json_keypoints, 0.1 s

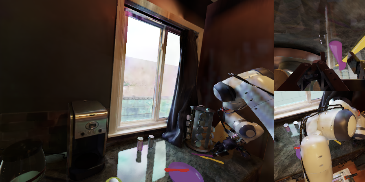R 398 -347 27, 50 43 -76, -65 76 0, 45. Camera 41 577 528, 86 -51 -10, -50 -86 8
{"arm": {"points": [338.1, -398.0, 117.4, 418.8, -371.9, 26.5, 376.6, -322.1, 26.7]}}

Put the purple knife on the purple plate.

{"arm": {"points": [337.6, -397.2, 113.9, 418.3, -371.0, 23.0, 376.2, -321.5, 23.1]}}
